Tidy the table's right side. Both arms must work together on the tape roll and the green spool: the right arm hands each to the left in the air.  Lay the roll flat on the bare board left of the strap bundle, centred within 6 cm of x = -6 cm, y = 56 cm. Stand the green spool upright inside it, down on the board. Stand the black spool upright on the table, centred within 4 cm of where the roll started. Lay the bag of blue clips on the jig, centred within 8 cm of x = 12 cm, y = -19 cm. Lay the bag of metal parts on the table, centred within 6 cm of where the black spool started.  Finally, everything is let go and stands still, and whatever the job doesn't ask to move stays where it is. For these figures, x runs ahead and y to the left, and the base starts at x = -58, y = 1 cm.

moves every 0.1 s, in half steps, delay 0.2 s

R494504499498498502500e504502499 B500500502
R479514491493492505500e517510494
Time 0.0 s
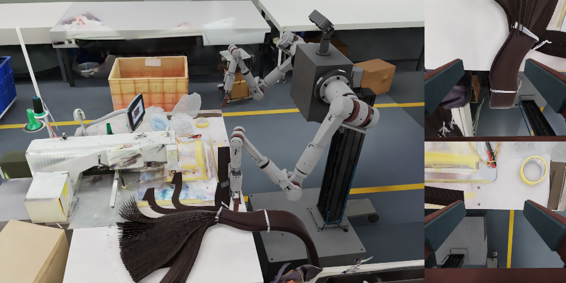C534 R514769741477597496487501599078e572764770 L523779540500600502486498599079e584759541 E500548

R463528489489484507500e533516492
R452540494487480510500e548522490
R443552502484480514500e562526490
R440564514485480518500e572526489
R441572530489484521500e578524488
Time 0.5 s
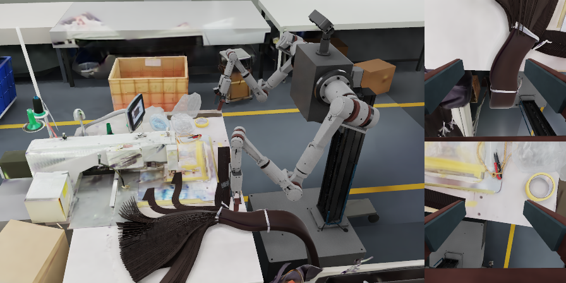C534 R502777740469594482471508595078e581768769 L523779540500600502486498599079e584759541 E500548

R449576546491488521500e578522488
R461580561495492522500e578518488
R475578569501496520500e574512490
R487570567504500515500e562508492
R495554556505502511500e545504494
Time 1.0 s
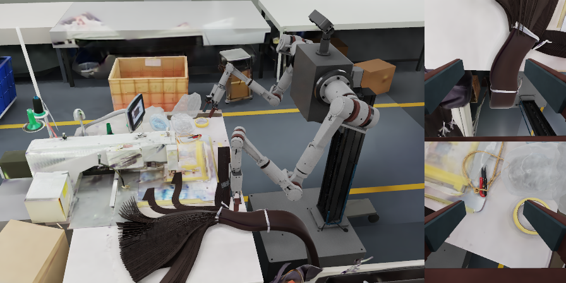C534 R488797754453584474457504590078e599773767 L523779540500600502486498599079e584759541 E500548

R499532534503500506500e527502496
R503512510e510502497
hold
hold
hold
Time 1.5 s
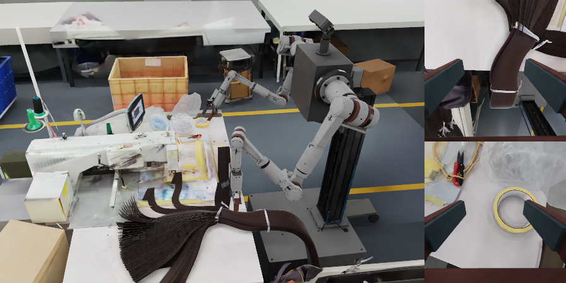C534 R488805763449582476457499590078e608774766 L523779540500600502486498599079e584759541 E500548

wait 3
R498512500
R496522499
R496526497498502500488
R497526496498502500488
R497526496500500500480
R496524497500500500487
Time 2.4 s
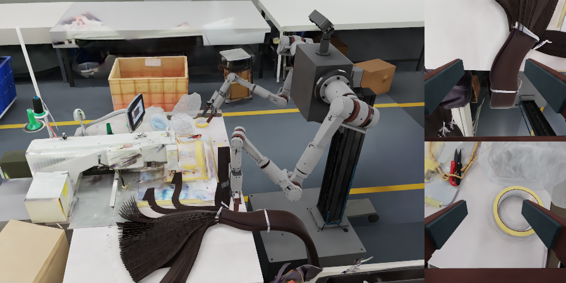C534 R486810762448582476458500591067e609774765 L523779540500600502486498599079e584759541 E500548

R496526497500500500481
R496526497500500500488
R498520498500500498487
R498514498500500500494
R498506498500500500460
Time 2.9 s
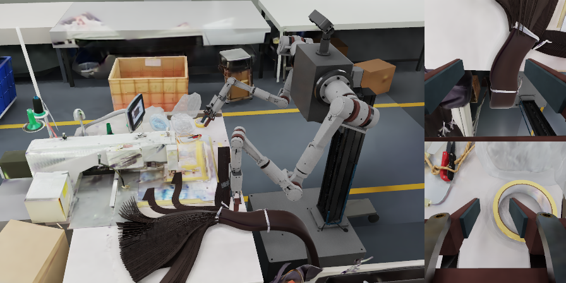C534 R486816761448582476458500591041e610774763 L523779540500600502486498599079e584759541 E500548

R500502498500500500463
R498500500500500500477
R500500500500500500491
R500500500500500500491
R500500500500500500491
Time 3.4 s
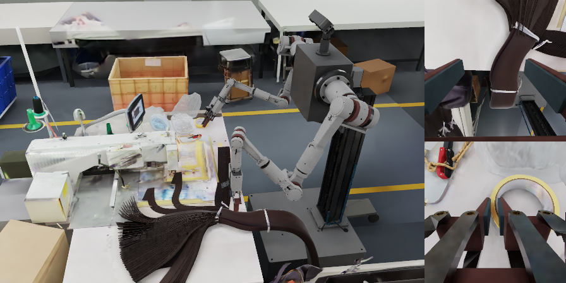C534 R485817761448582476458500591010e609774763 L523779540500600502486498599079e584759541 E500548

R499488494500490500491
R502478488500480500491
R497466475500474502491
R497458463500468500491
R487450448500466500491
R478442437500466502491
